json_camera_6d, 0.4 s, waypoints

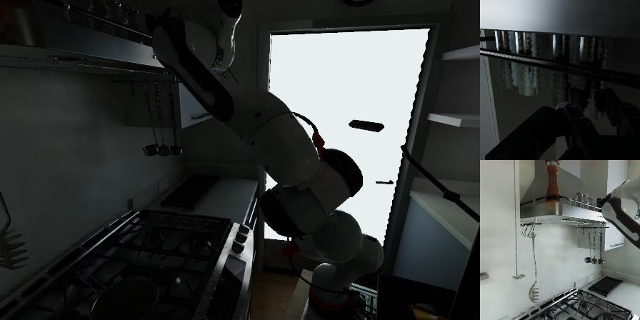R -252 -397 707, -68 -21 70, -73 20 -65, 31. Camera 694, 0 -96 -30
{"arm": {"position": [-0.252, -0.397, 0.707], "rotation": [0.003, 0.956, 0.295, -0.733, 0.202, -0.650], "gripper": 0.031}}

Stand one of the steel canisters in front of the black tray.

{"arm": {"position": [-0.252, -0.412, 0.702], "rotation": [0.003, 0.956, 0.294, -0.734, 0.202, -0.649], "gripper": 0.000}}
